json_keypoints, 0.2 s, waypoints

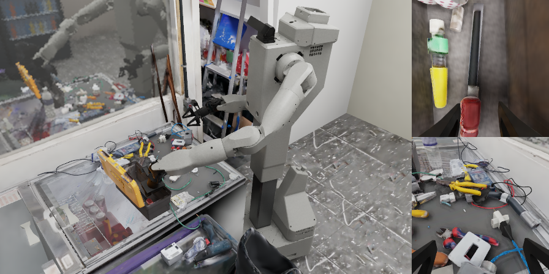R 451 -239 148, 94 1 -34, 1 -100 0, 89. L 786 222 67, 17 -34 -92, -95 -31 -5, 39. Camera 976 1559 1307, -28 -78 -56, -94 34 0
{"right": {"points": [338.5, -240.4, 188.9, 450.9, -184.8, 148.1, 451.9, -294.1, 148.4]}, "left": {"points": [765.8, 263.4, 177.7, 757.8, 212.9, 65.2, 813.7, 231.4, 68.3]}}

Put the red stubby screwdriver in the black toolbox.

{"right": {"points": [337.7, -241.4, 186.8, 450.1, -185.8, 146.0, 451.1, -295.0, 146.3]}, "left": {"points": [766.0, 271.7, 250.7, 760.9, 220.2, 138.4, 817.1, 239.6, 142.7]}}
